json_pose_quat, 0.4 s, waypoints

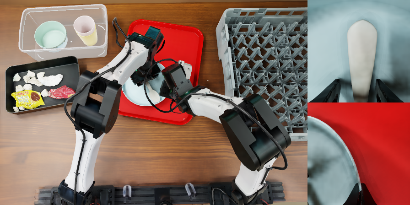R 381 -45 23, 53 16 -83, -21 -93 -32, 3. L 406 49 22, -1 0 -100, 46 -89 0, 38. Camera 17 27 914, 32 -1 -95, -3 -100 0
{"right": {"position": [0.381, -0.045, 0.023], "rotation": [0.127, -0.945, 0.145, -0.263], "gripper": 0.003}, "left": {"position": [0.406, 0.049, 0.022], "rotation": [0.001, -0.971, -0.239, 0.004], "gripper": 0.038}}

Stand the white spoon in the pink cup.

{"right": {"position": [0.381, -0.044, 0.023], "rotation": [0.128, -0.946, 0.145, -0.262], "gripper": 0.000}, "left": {"gripper": 0.023}}
